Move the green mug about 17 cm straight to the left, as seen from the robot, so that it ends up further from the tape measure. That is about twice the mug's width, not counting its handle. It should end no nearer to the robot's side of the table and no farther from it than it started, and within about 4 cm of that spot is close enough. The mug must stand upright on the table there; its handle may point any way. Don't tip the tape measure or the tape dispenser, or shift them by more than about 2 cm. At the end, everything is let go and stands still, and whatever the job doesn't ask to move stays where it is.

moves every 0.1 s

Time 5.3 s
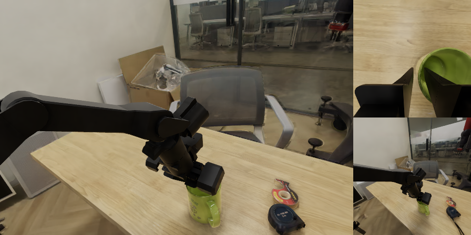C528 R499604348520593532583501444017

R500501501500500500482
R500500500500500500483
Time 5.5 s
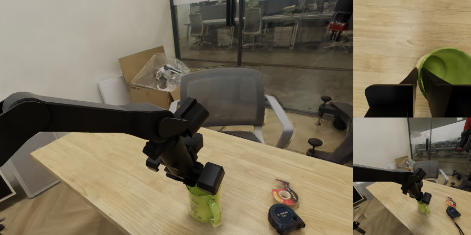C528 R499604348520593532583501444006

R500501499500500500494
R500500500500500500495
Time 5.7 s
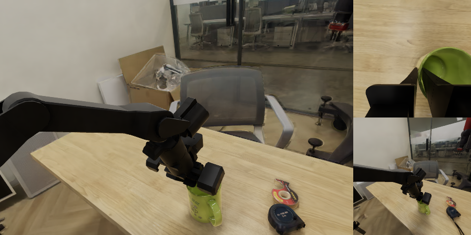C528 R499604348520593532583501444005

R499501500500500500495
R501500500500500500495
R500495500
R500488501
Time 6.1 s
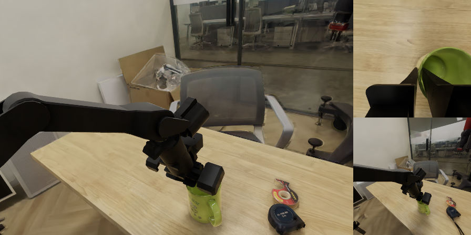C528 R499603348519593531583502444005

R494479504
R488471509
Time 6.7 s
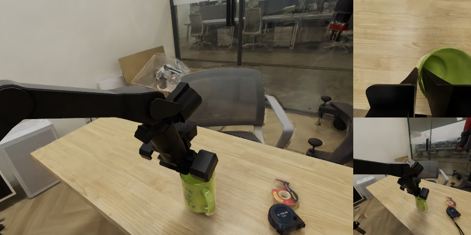C528 R496596350519593531583502444005

hold
R500498501
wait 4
R492501508
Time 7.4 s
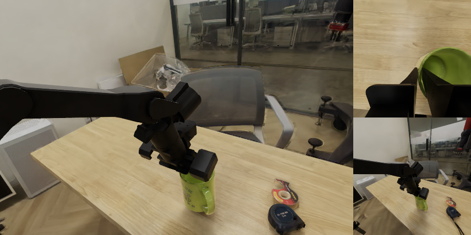C528 R496596351519593531583502444005

R469505526
R442510544
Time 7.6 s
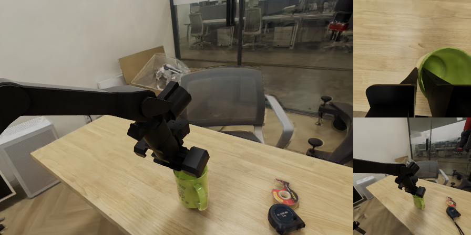C528 R488597357520593531583501444005

R424513551
R427512543
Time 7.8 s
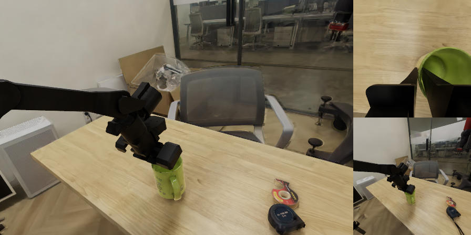C528 R473600367520593531583501445005

R449508526
R480504510
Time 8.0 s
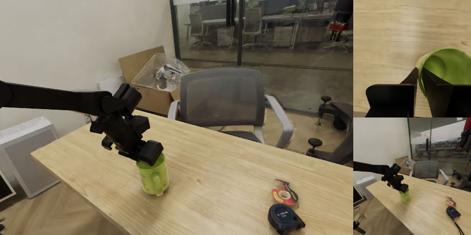C528 R464601372520593531583501445005

R498500501
R502499499
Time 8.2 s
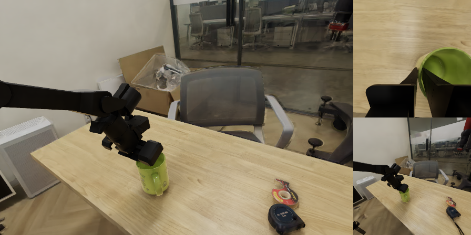C528 R464601372520593531583500444005

hold
hold
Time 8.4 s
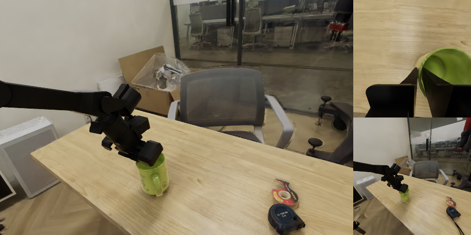C528 R464601372520593531583500444005

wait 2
R500505500
R500510500
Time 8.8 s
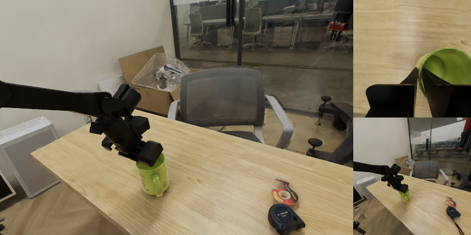C528 R464602372521593531583500444005

R500510500
R500507500
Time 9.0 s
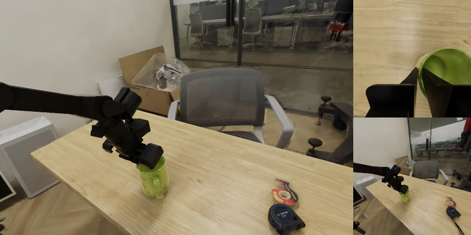C528 R464604372521593531583500444005

R500503500500500500521
R500502499500500500521
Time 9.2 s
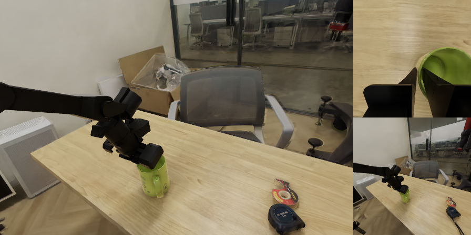C528 R464604372521593531583500444018

R500502499500500500518
hold
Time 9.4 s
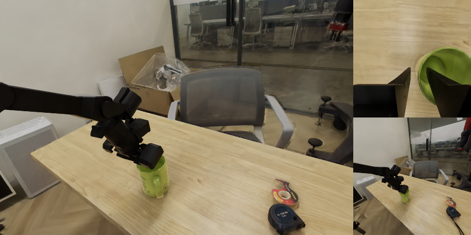C528 R464604372521593531583500444027

R499503499
hold
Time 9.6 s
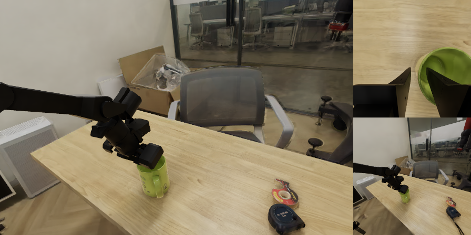C528 R464604372521593531583500444026

R498492496500500500523
R496483492499500500523
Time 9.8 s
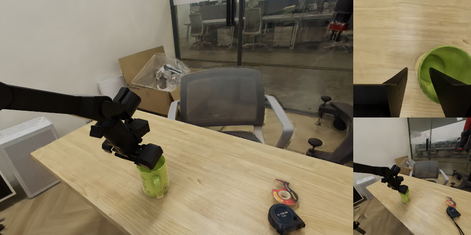C528 R464602371521593531583500444045

R492469489500500500534
R490462486500500500520
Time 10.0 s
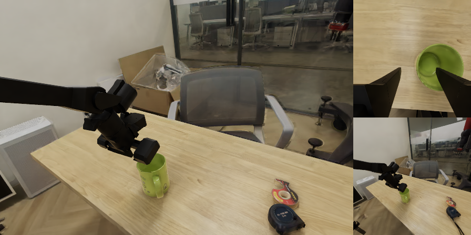C528 R462595369521593531583500444067

R489461485500500500525
R490461485500500500512
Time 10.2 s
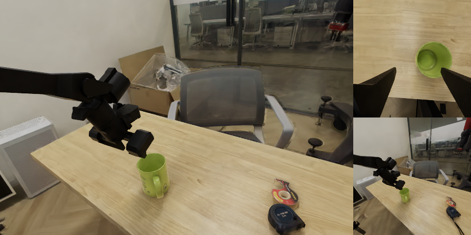C528 R460587366521593531583500444083

R494477491500500500507
R498492497
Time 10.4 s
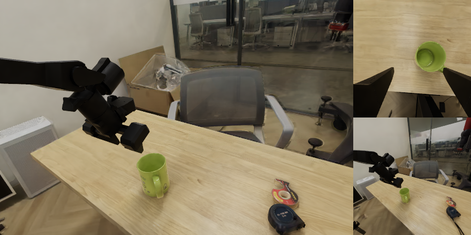C528 R459583365521593531583500444086

hold
hold
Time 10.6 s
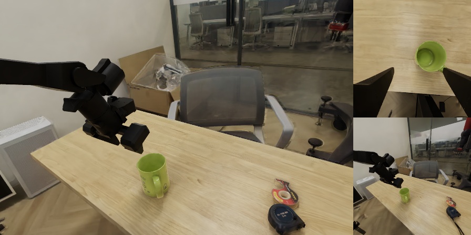C528 R459583365521593531583500444086

hold
hold
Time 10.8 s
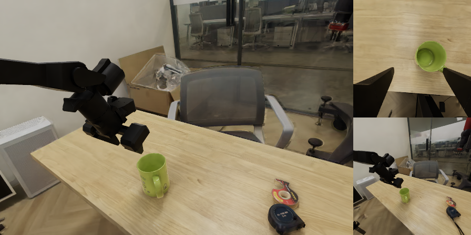C528 R459583365521593531583500444086

hold
hold
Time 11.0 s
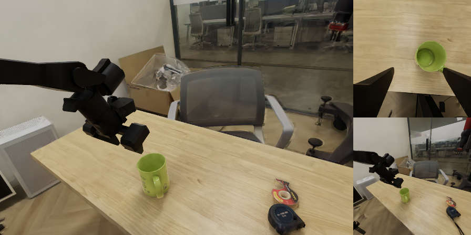C528 R459583365521593531583500444086

hold
hold
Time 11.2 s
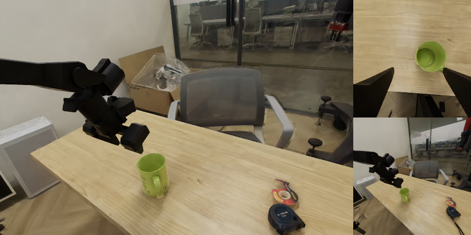C528 R459583365521593531583500444086

hold
hold
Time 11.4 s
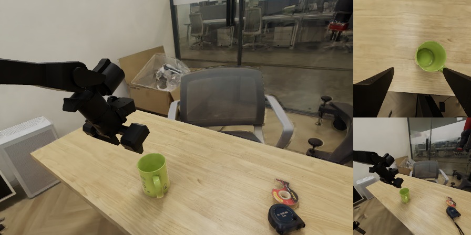C528 R459583365521593531583500444086

hold
hold
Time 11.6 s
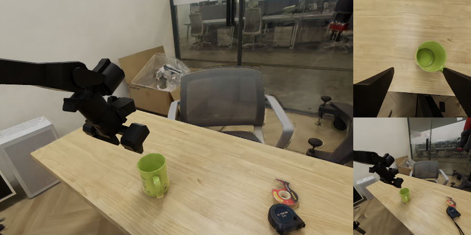C528 R459583365521593531583500444086

done
